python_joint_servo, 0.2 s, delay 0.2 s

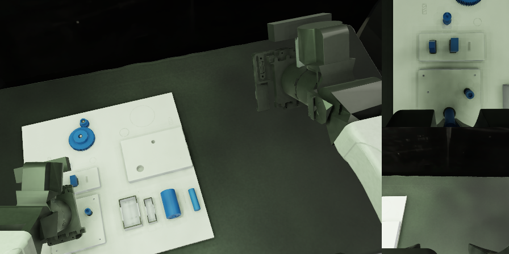R joints -1 73 72 -41 -1 0, 340 -254 227, 75 0 -66, -1 -100 -1, 74. L joints -15 74 43 -38 -5 -14, 228 197 48, 36 0 -93, 1 -100 0, 13. Camera -2 -2 819, 46 -11 -88, -25 -97 -1
right.servo_j([-0.016, 1.268, 1.251, -0.711, -0.014, 0.003])
right.gripper.move(0.074)
left.servo_j([-0.254, 1.295, 0.747, -0.667, -0.095, -0.249])
left.gripper.move(0.013)

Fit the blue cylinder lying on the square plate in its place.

left.servo_j([-0.253, 1.203, 0.753, -0.680, -0.094, -0.246])
left.gripper.move(0.054)
